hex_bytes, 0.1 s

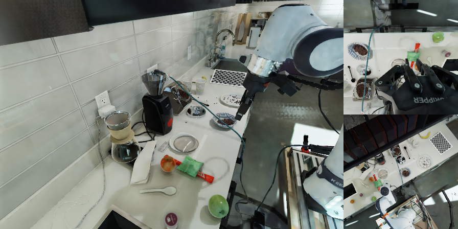R 238 350 510, -19 98 6, -47 -4 -88, 27. Camera 640, -2 55 83, 100 3 0

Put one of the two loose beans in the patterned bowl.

7D575984E7F780D7D8AD2
